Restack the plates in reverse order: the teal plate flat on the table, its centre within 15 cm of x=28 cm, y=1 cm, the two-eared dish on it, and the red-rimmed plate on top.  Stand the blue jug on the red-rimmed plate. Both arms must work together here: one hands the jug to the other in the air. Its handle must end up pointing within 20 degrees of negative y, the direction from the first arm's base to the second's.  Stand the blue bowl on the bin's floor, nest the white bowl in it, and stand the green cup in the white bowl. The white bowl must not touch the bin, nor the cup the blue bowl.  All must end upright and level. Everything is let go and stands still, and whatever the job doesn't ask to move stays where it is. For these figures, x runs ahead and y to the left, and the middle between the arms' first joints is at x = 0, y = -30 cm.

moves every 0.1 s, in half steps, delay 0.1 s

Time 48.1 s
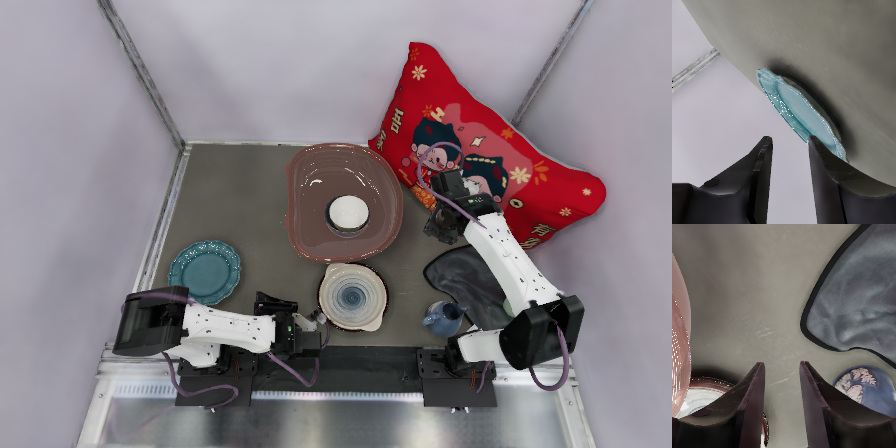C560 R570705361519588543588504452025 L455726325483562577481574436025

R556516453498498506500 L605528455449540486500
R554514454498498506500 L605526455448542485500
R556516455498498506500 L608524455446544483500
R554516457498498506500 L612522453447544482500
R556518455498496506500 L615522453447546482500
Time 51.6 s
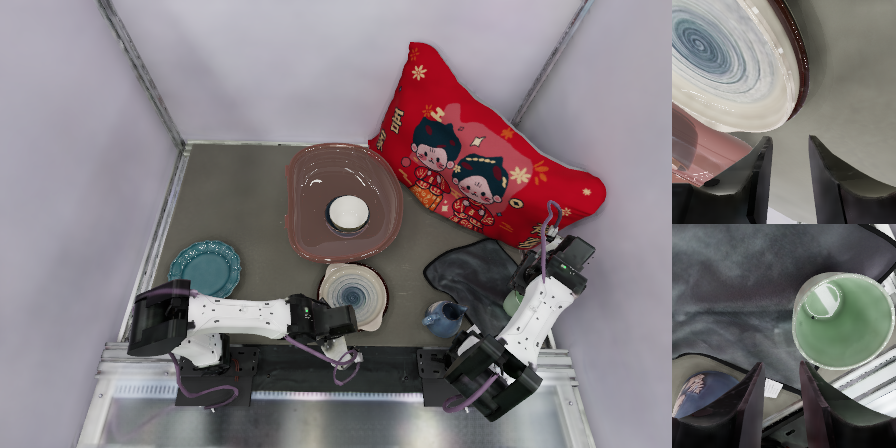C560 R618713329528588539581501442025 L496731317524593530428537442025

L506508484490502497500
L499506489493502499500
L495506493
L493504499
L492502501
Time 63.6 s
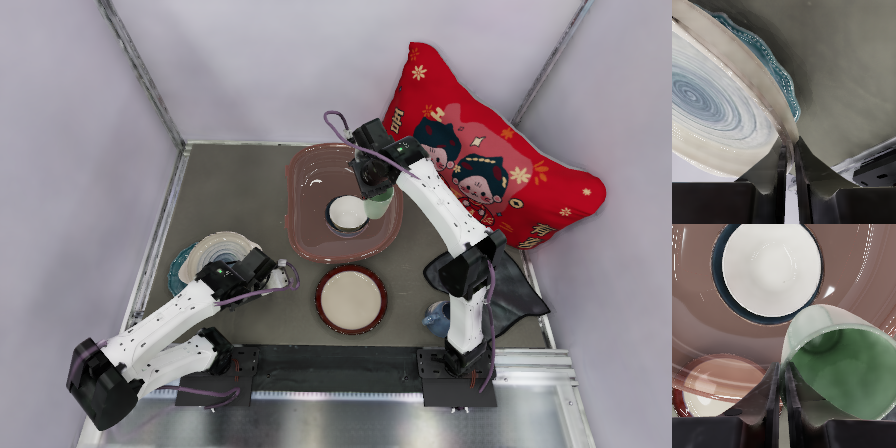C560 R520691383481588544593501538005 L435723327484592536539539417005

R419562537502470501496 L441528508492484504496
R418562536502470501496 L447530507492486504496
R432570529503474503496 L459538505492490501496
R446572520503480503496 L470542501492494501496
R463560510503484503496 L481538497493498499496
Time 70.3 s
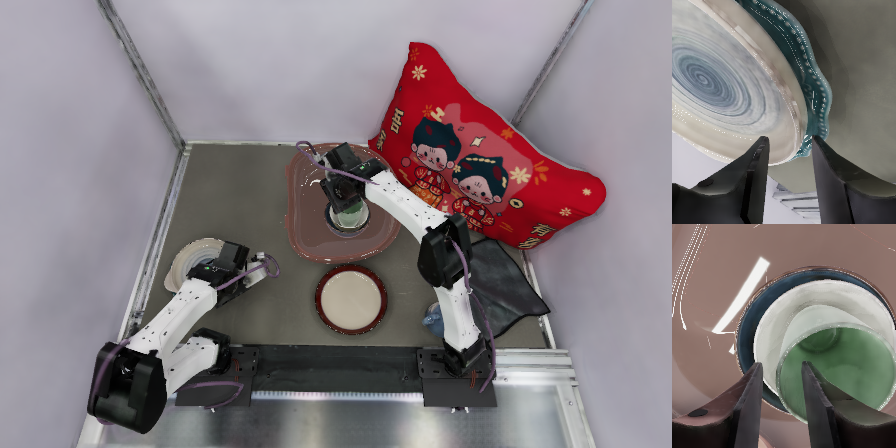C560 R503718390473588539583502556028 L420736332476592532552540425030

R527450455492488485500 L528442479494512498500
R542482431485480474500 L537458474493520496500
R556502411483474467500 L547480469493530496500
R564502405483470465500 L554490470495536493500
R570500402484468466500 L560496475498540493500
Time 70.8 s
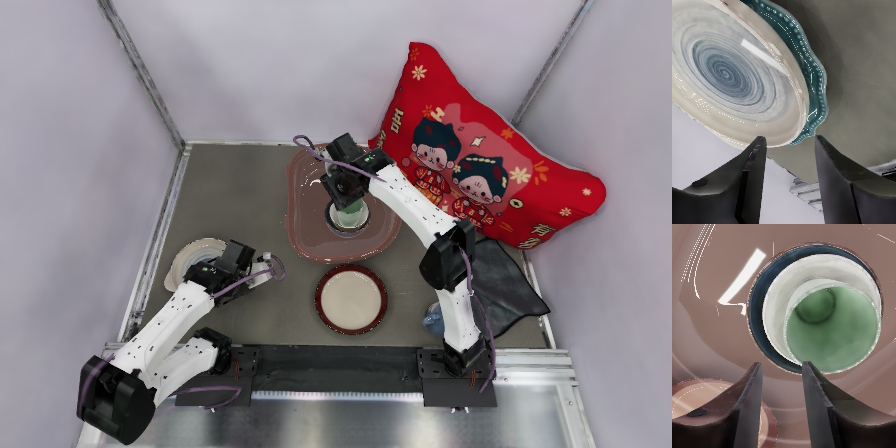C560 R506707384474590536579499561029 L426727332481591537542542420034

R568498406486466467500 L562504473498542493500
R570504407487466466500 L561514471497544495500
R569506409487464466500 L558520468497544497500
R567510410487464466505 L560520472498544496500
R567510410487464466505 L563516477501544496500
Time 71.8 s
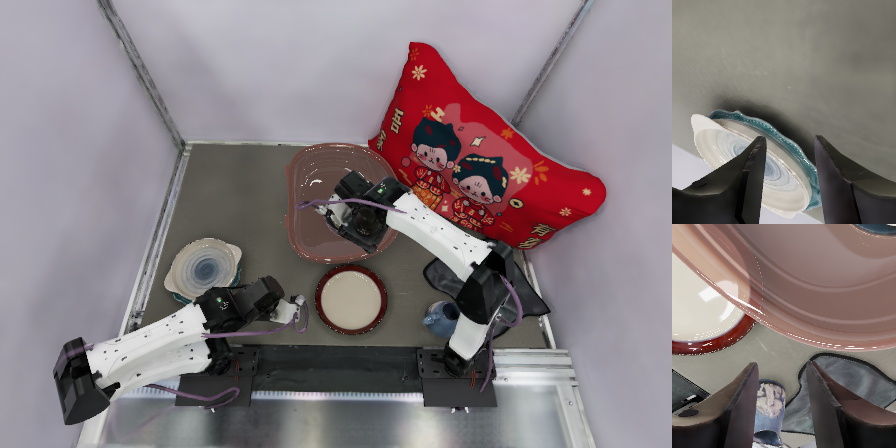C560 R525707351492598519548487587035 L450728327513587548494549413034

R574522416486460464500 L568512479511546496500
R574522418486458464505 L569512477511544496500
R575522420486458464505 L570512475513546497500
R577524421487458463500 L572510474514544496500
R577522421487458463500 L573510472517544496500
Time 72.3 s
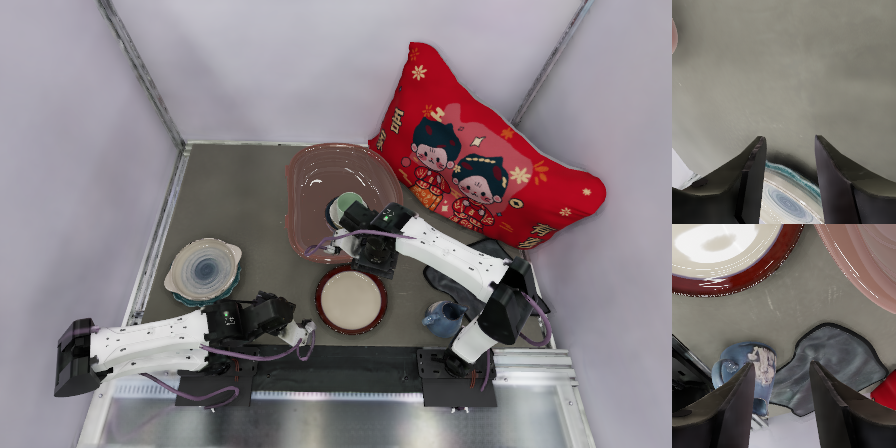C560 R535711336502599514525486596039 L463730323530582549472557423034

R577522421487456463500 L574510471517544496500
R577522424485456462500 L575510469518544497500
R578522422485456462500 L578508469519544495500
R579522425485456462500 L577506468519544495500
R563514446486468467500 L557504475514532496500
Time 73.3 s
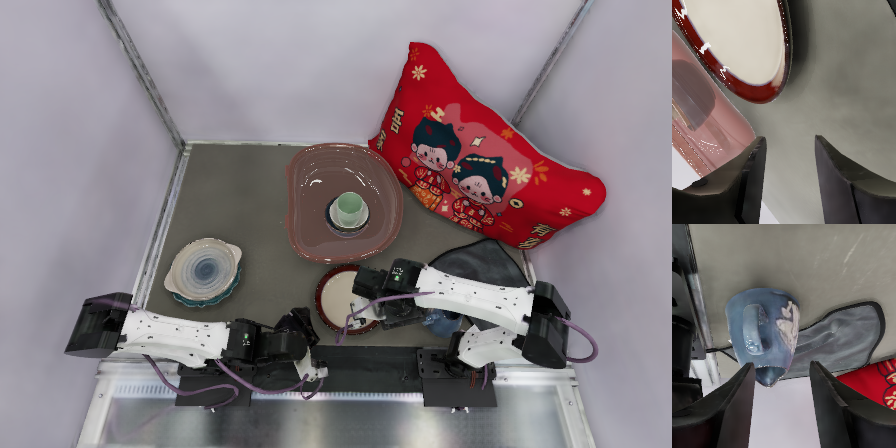C560 R552719313519598512480492598039 L485732315554571545445570455034

R545508480492486475500 L526512488501514498500
R547512482491488474500 L525516489502512501500
R541512485492488475500 L522516490502512501500
R539510488492488478500 L520514488500510500500
R533510491493490481500 L518514491498508499500
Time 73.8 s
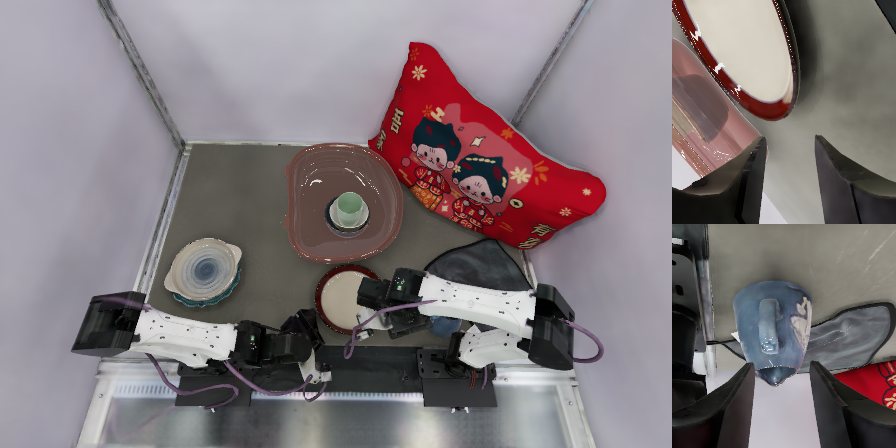C560 R556721311522597511475495597039 L489733315556569545444572459034

R529512496496492483500 L516516493497508500500
R525510498496494486500 L514518493496506502500
R523506498496494486500 L511516491496506502500
R520502498496494486500 L506514490493506502500
R520498498494496485500 L503512490493506502500
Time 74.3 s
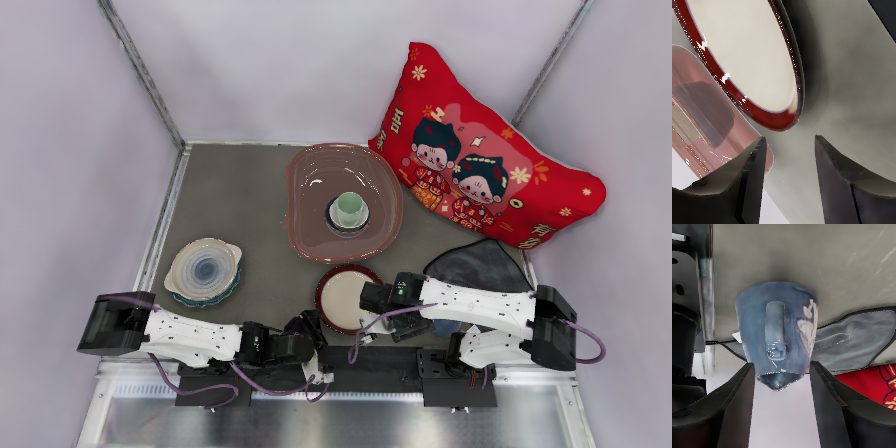C560 R558723310524596511472496596039 L491734315558568545443573462034

R520498498496496483500 L501512490493504502500
R521498497496496483500 L501512490493504502500
R521498497496496483500 L502512491493504502500
R521498497494498485500 L501510493496504502500
R517498496495498488500 L501506496
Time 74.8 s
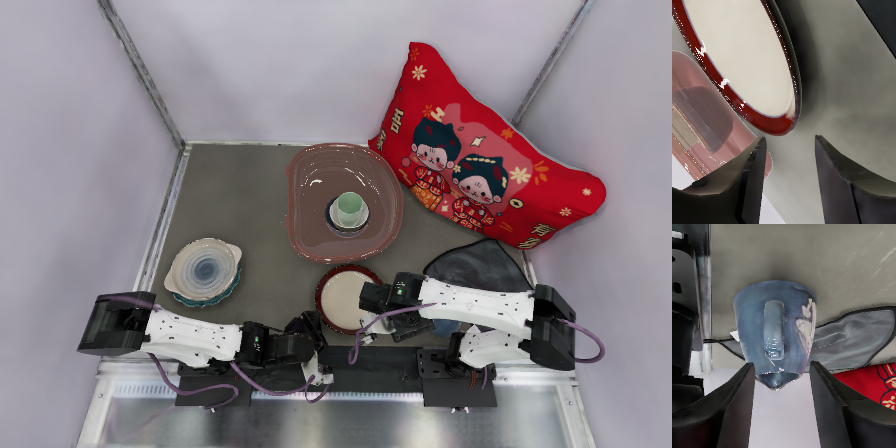C560 R558723310526596511471497596039 L492735314558569543443572462034

R513498497498500493500 L498504499
R507498498
hold
hold
hold
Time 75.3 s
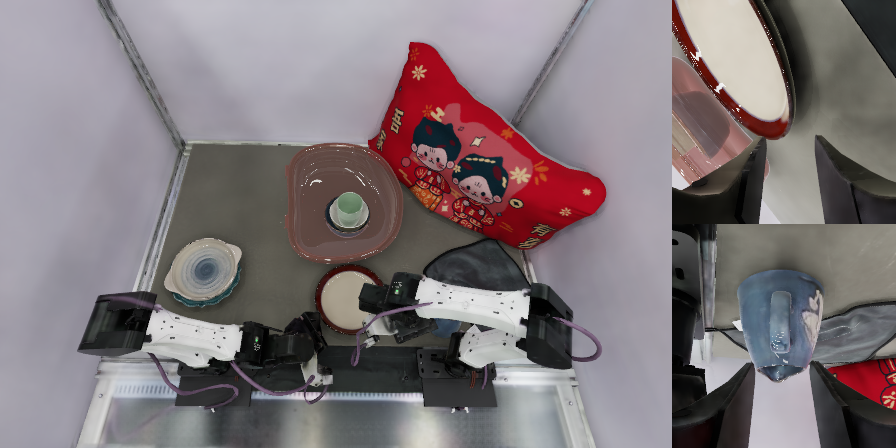C560 R560723309530595510470500595039 L491736313558570541442572461034

hold
R500506500 L503500503
R502510501 L507502504
R504520501 L516510509
R503528505 L525514511
R502536507 L532516514
R497538510504500508500 L537514512
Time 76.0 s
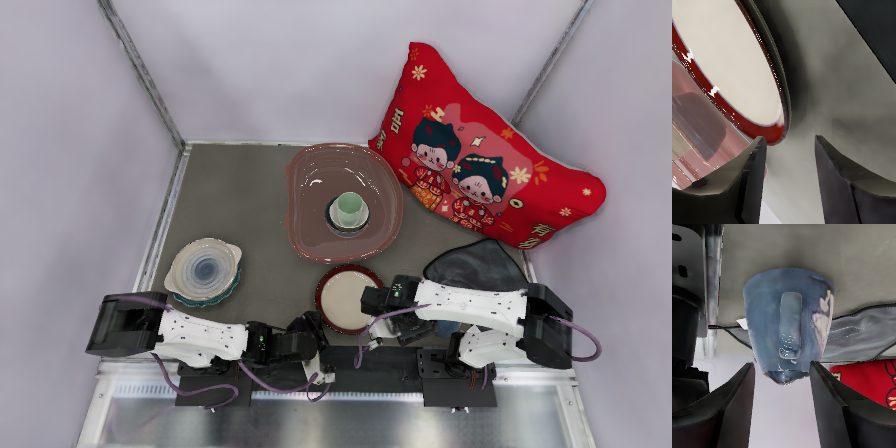C560 R563726308534594509470502595039 L492739315556571542440570461034

R491532511502498510500 L536508510499502492490
R487526512504498511500 L536504507499502492490
R483518511504498511500 L530498502499502492487
R483512511504498511500 L524494502499502492494
R482508509502498510484 L521490500499502492489
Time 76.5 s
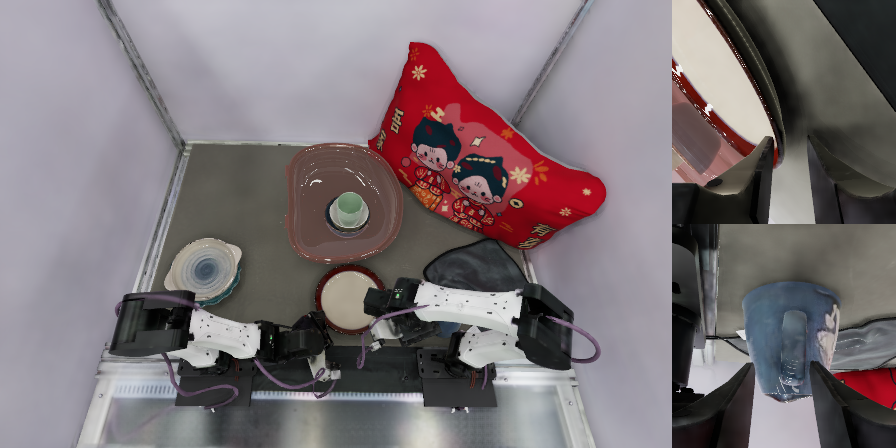C560 R565730309534594508470502595039 L495743317555572542440570461021

R485506508504500508484 L518488500499502492492
R486504507504500508488 L514492499500502494494
R486504507504500508500 L510492498
R489504507502500507500 L508494499
R491502505 L506496500
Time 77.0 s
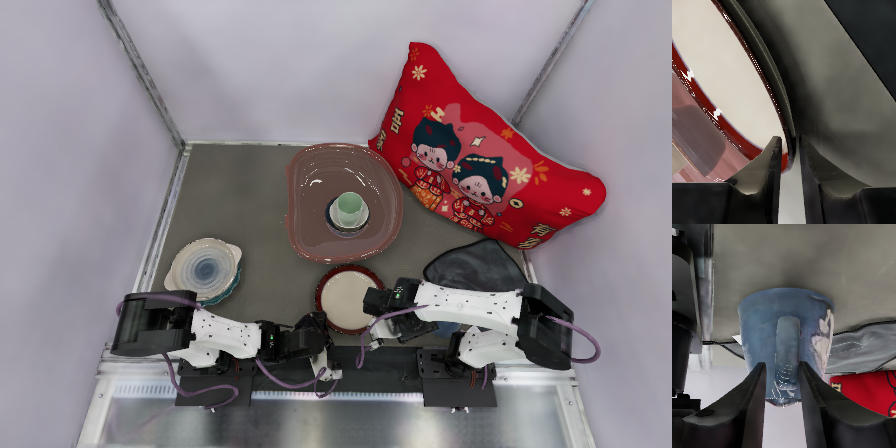C560 R564731309532594509470501595024 L497742317558570542442571461012

R495500503500500503476 L506496500500500500488
R497500500502500501476 L504496501500500500488
R498498499500500500485 L504496501500500500494
R498498499500500500486 L503496500
R500500500500500500486 L504496501
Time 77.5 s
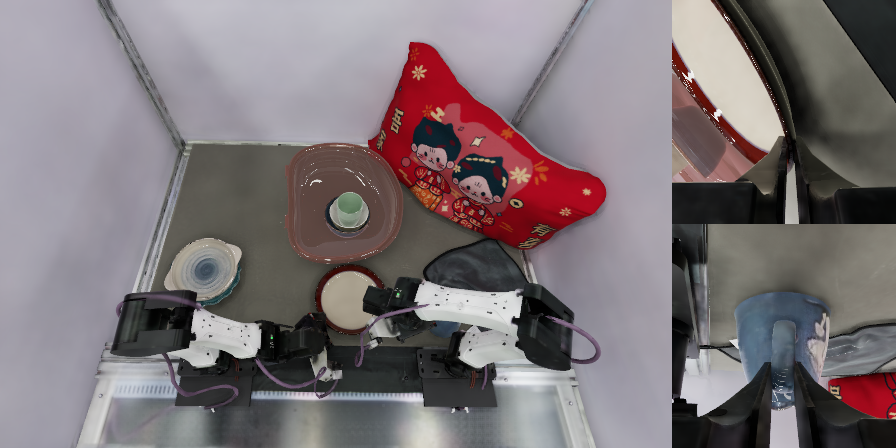C560 R563731310530595510470500595015 L497742317558570541442571461005

L504496501
R499494502 L504490498
R499488502 L505484497501500498497
R499472504 L506468490
R496456507 L507452485502500494497
R497440513 L508438478504498493497
R501428514 L515428473503498490497
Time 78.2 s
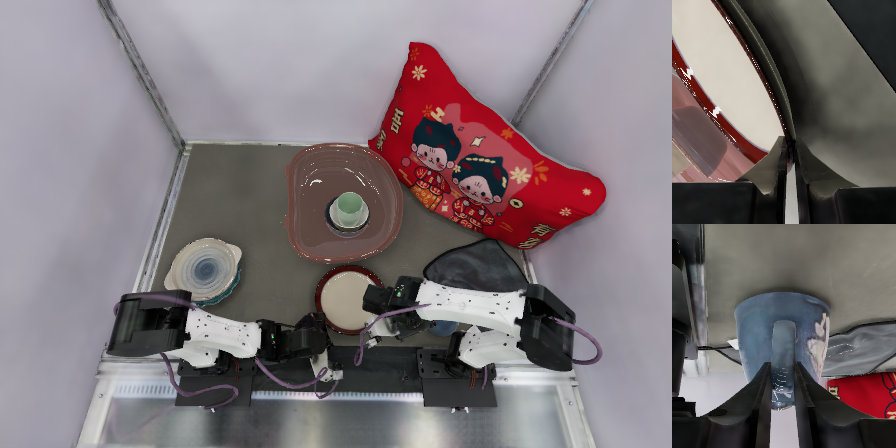C560 R561729311528596511470498595015 L497741316556572540439569461005

R512436510496498492490 L519428477505496488497
R519446505496498489490 L520432485506492487497
R523462501496498489490 L517444499509490484497
R521470500496498489490 L516450509510488482497
R518476500498498490490 L518452513511488481497
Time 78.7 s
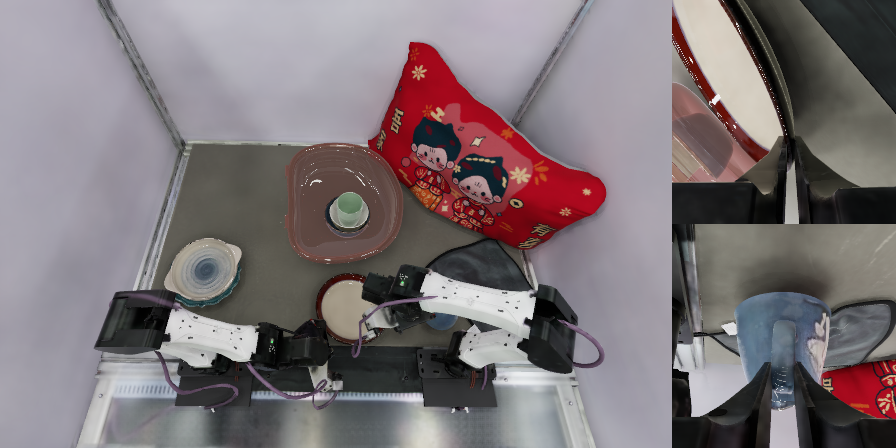C560 R560723313526596511470497596015 L497737310555575537435566461005

R513478500498498493490 L518452513511490481497
R513478500498498493490 L518452513511490481497
R512478502500500494490 L518452513511490481497
R511482499500500494490 L520452514511490481497
R511488499 L520456514510492482497
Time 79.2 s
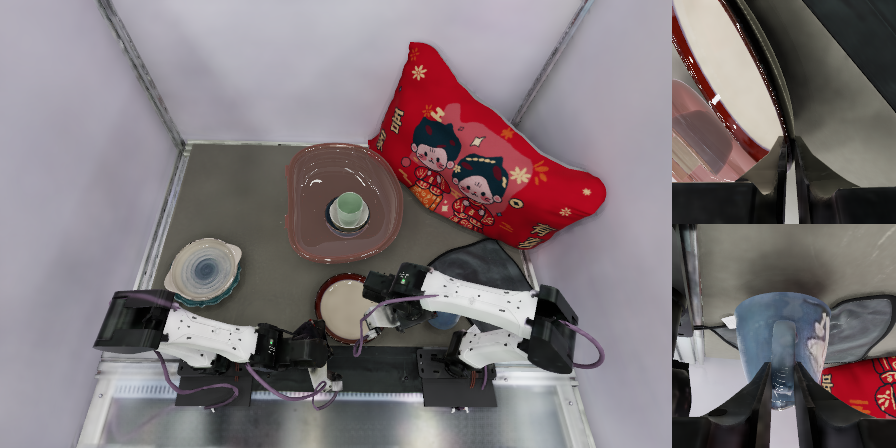C560 R561721313527596510470499595015 L497736310555574538436567461005

R508494499 L517466514509492484497
R504496501 L512480510506494490497
L509490505502498494497
L506498500
L504500498
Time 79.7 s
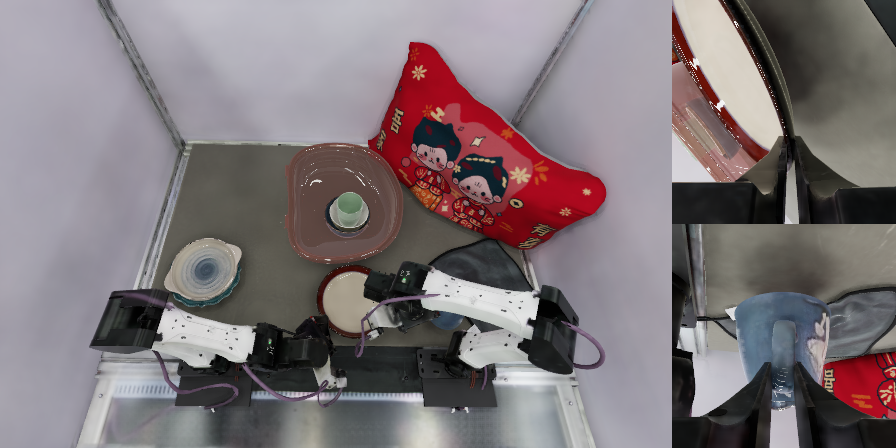C560 R562720313529595509470500595015 L499731312558569544443573462005

L504502498
hold
L501504498
L500504497
L500504497
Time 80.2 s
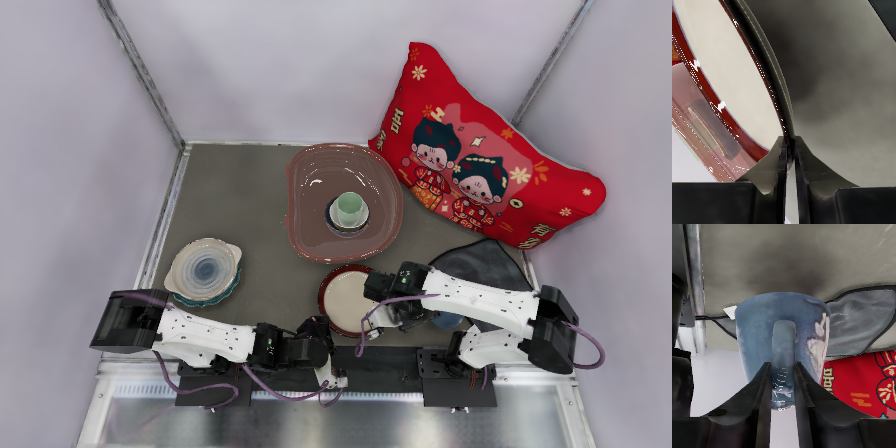C560 R562719313530595510470500595015 L499730312559568544444573462005

L500504497
L498504499
L500504497
L500504497
L500504497
L500504497
L500504497
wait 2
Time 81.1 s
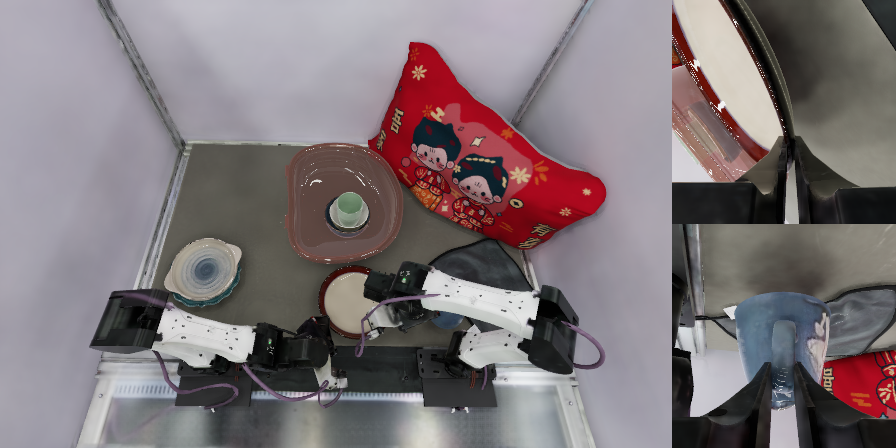C560 R562719313530595510470500595015 L500730311559568543443573462005

hold
L490500494502498501497
L482498487502496501497
L459492474502490501497
L440484465503482500497
L419474466504474498497
L408468472506466500497
L399462486507458501497
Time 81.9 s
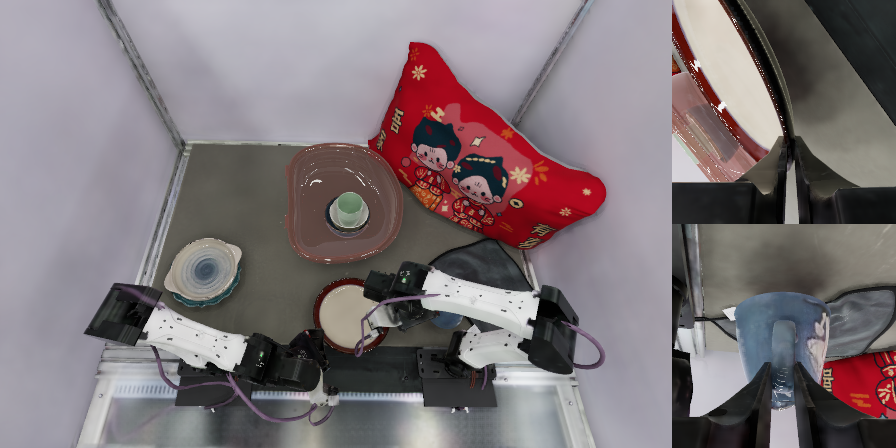C560 R562720313529595510470499595015 L495729301561569539443572461005

L393458497510454503497
R496500499500496500490 L386452511513448503497
R493500499500494500490 L381446523517444504497
R482498500500486500490 L379438542523440506497
R470498501498480499490 L376434558528436508497
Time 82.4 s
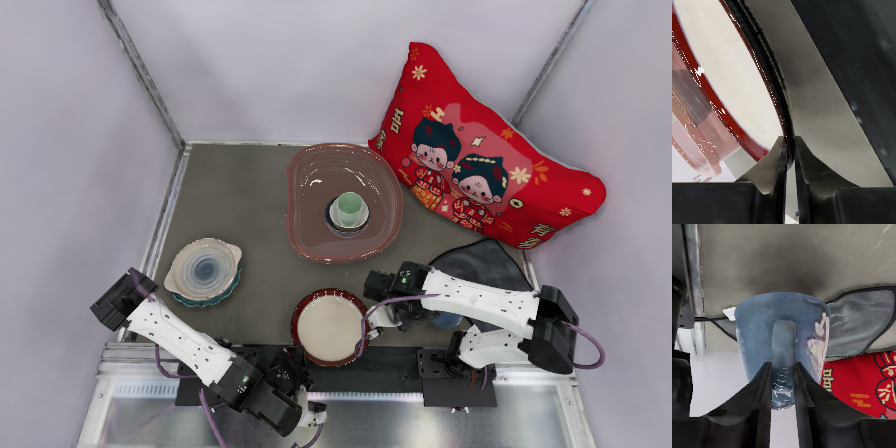C560 R562719313529595510470499595015 L483721291555572543452569446005

R457496501498468499490 L379432579532434511497
R450496500500462497490 L379428594537432512497
R465498502501470498490 L403440591538450514497
R462496502501470498490 L406444596538452517497
R461496503501468498490 L407446605539450519497
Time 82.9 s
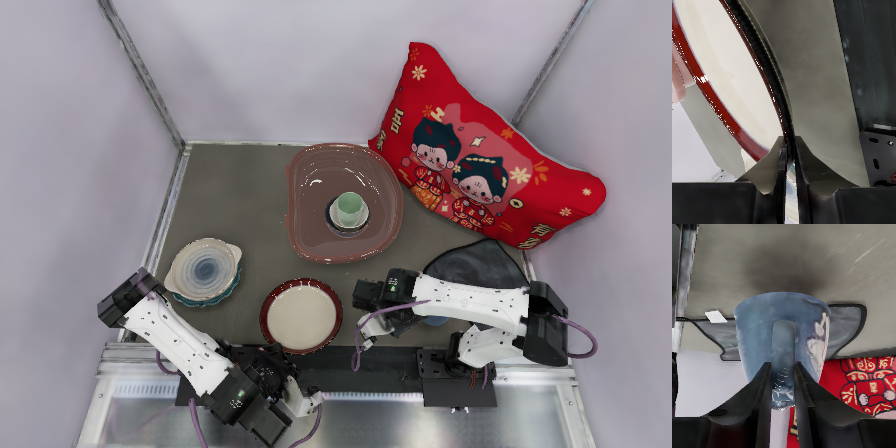C560 R555719313527595514455499589015 L471714292538574555472566430005

R451494503500460497490 L405450616539442522497
R446494502498458499490 L402452619536442525497
R445496503500456500490 L400464619534444528497
R445496503501456498490 L398470615532446530497
R443496502501454498490 L393480611528450532497
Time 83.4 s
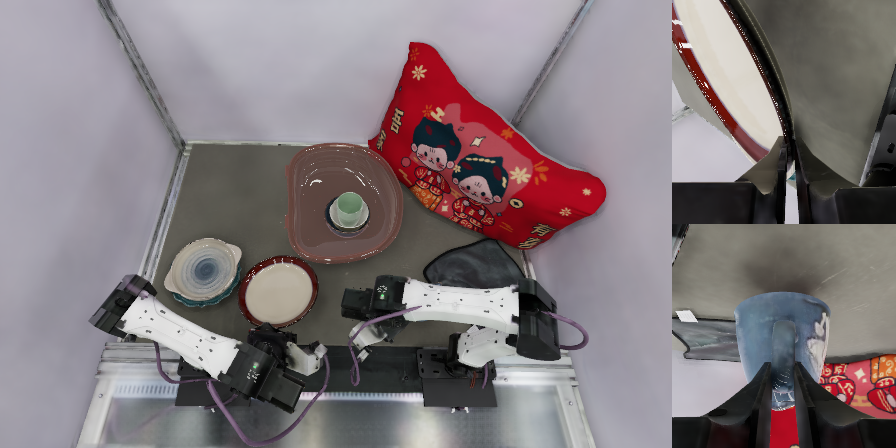C560 R547718313523595519437500578015 L463711305515574566501567426005

R441494502501456498490 L388490605527452536497
R441494502501456498490 L382500600525454539497
R439494504503454500490 L376508592524456543497
R439494504503454500490 L371512579520458545497
R439494504502454501490 L367514571515460544497
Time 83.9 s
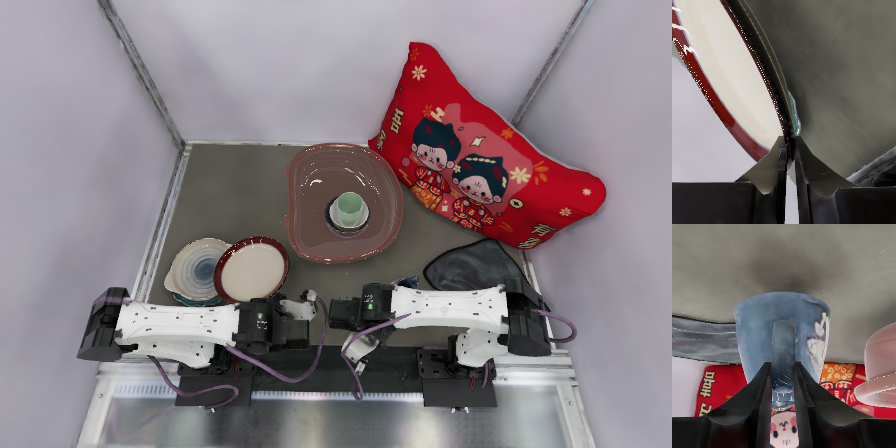C560 R537717313519595524420501560015 L452714320489574567529567431005

R438494503502454501490 L365516559514462543497
R435494503502454501490 L364518550509462542497
R433494502503452500490 L367524540508466543497
R432494500504452501490 L371528533504466542497
R432492500503452503490 L388540521504476542497
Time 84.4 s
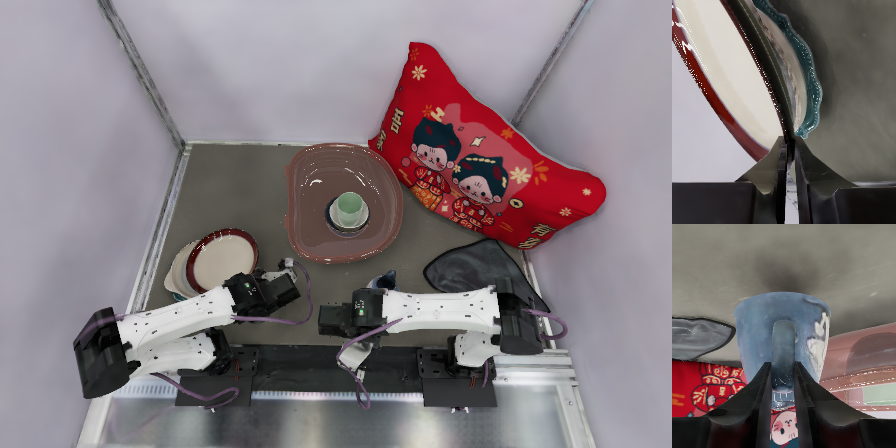C560 R528716313513596526409501542015 L438720330469573561546568443005

R432492500503452503490 L404548511502484541497
R431490502503454503490 L428546499501494540497
R428492502505452504490 L440538494499496538497
R428492499505452504490 L445518491499498536497
R426492498503452505490 L446506486499498533497
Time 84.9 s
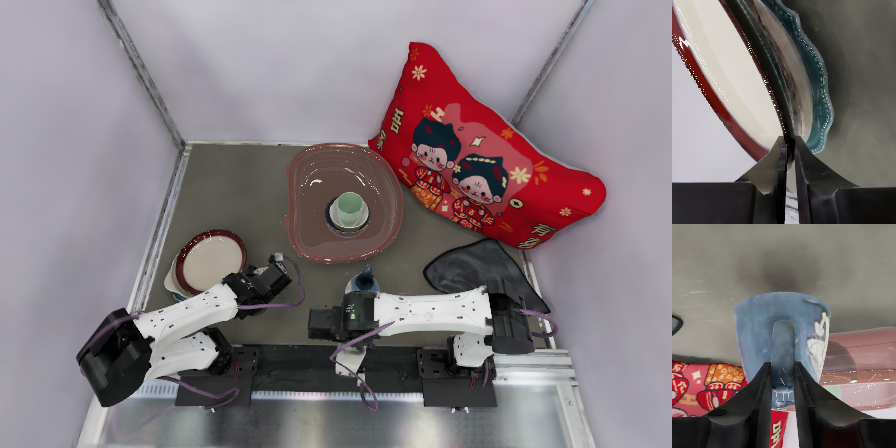C560 R518715313507596528401502515015 L429730335459569559549572450005

R440492500503464505490 L446504478494498532497
R443492499503466505490 L444502474493498533497
R446492499503468505490 L445502472491498532497
R444492498503468505490 L445502472491498532497
R453492497504476508490 L448500475493496530497
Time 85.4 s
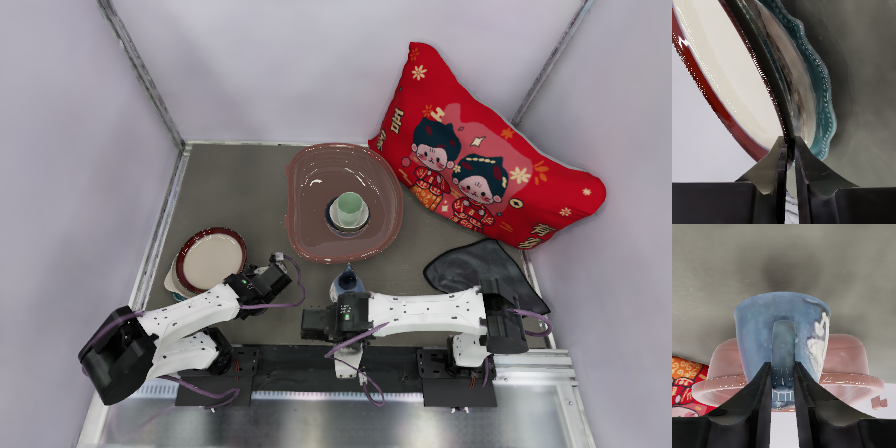C560 R511715313502596528400503498015 L429730336458568560548573451005

R456492497504478508490 L457496477494496526497
R459492497504480508490 L467494483495496519497
R456492497504480508490 L476492488496498515497
R454492495502480510490 L484492494499498510497
R454492495502480510490 L490492497500498506497
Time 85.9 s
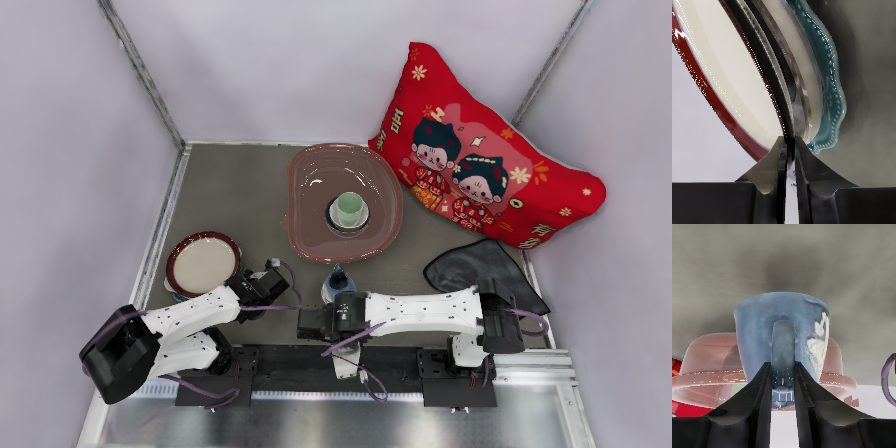C560 R507714313500596528401503487015 L424731333451565558540576449005

R457492495502482510490 L494494500
R463492495502486510490
R467494496502488510490
R470494496502492510490
R473494495502492510490 L504500501
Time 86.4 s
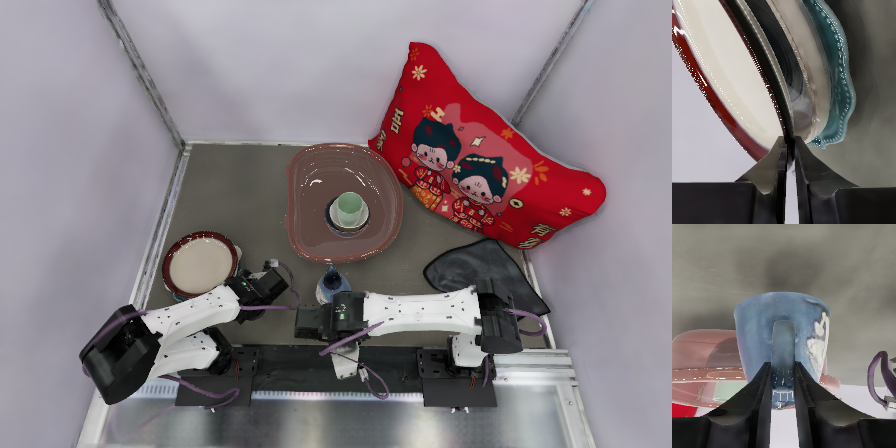C560 R505714313498596528402503480015 L422730333448564557538577449005

R473494495502494510490
R477494496501496508490
R481494497502498507490
R489496501
hold
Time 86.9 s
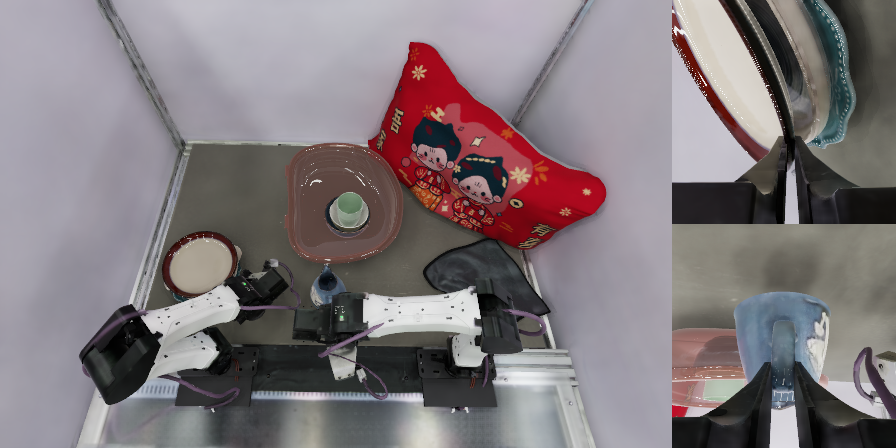C560 R502714313494596528403500477015 L422730333448564557538577449005

hold
hold
hold
hold
hold
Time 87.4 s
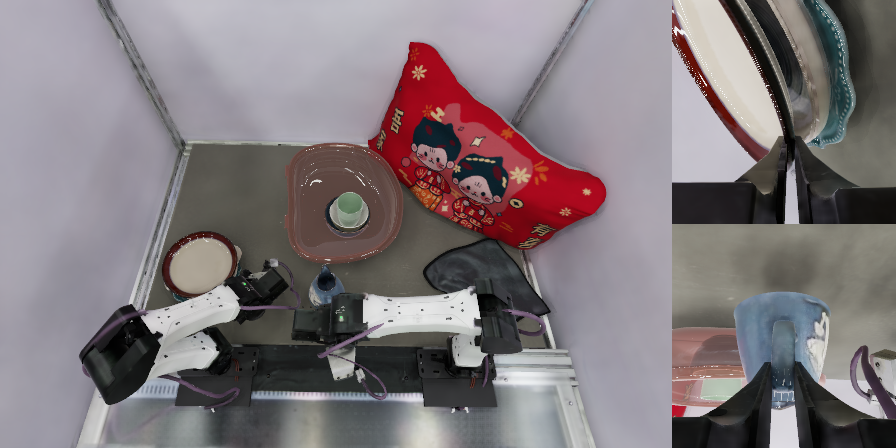C560 R501713313493595529403500477015 L422730333448564557539577449005

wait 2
L503498500
L503500500
L504500498
L504502498
L504506498
L503510500
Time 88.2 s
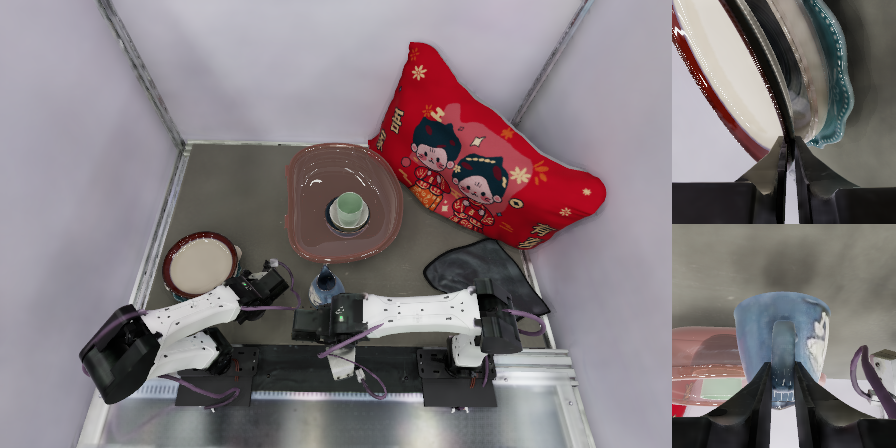C560 R501713313493595529403500477015 L423730333449564557539577450005

L500516500
L500516500
L500518500
L500516497499502502514
L498516496499502502511
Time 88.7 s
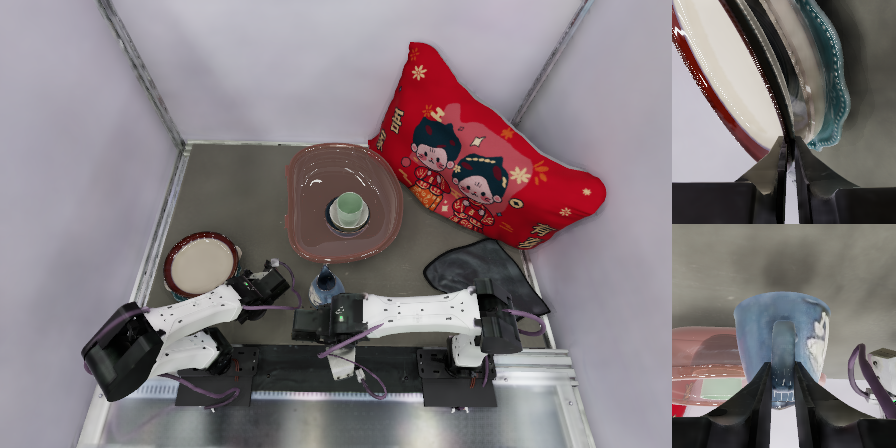C560 R501713313493595529403500477015 L423731333449564557539577450005

L497514495499502502509
L499520492494502498500
L501522490494502498500
L501522490493502496500
L505514488494500498505
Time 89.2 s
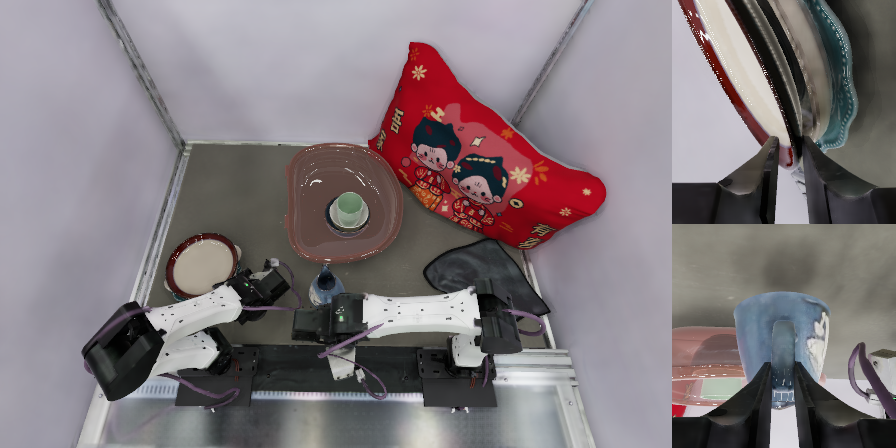C560 R501713313493595529403500477015 L422730333447561559538579452016

L509506486493500496505
L518490479494500495515
L523472470494500495512
L535456464494494492511
L543450458490488487500
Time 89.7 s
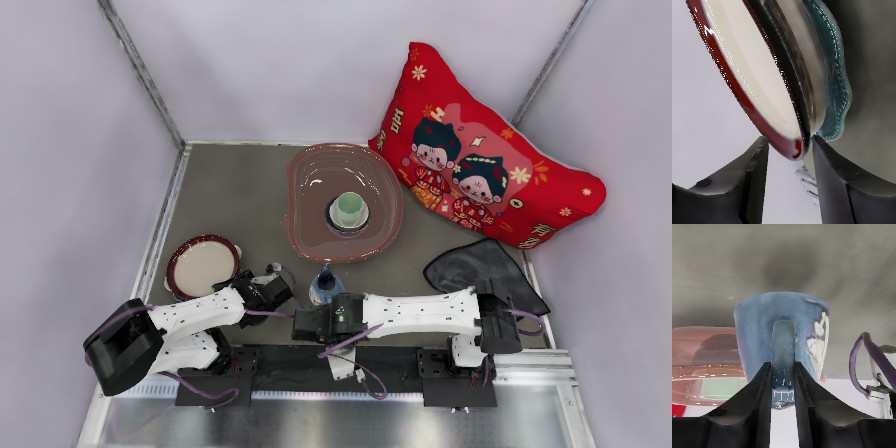C560 R501713313493595529403500477015 L425729332448560561535580451031

L549452460485476477500
L550458459478466471500
L558464460471458463507
L566468459467456459507
L569472456465454458515
